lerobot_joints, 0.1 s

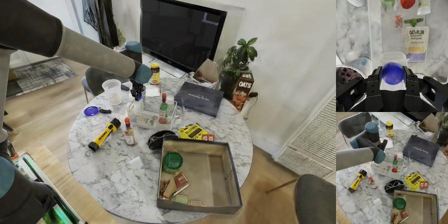R joints -183 -58 95 -127 -90 64, 642 101 142, 0 0 -100, -92 -39 0, 36. Camera 122 -470 729, 60 41 -68, 60 -80 4
{"j1.pos": -183.0, "j2.pos": -58.2, "j3.pos": 95.4, "j4.pos": -127.2, "j5.pos": -90.0, "j6.pos": 64.4, "grip.pos": 43}

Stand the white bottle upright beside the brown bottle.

{"j1.pos": -183.2, "j2.pos": -58.9, "j3.pos": 95.0, "j4.pos": -126.1, "j5.pos": -90.0, "j6.pos": 64.2, "grip.pos": 1}
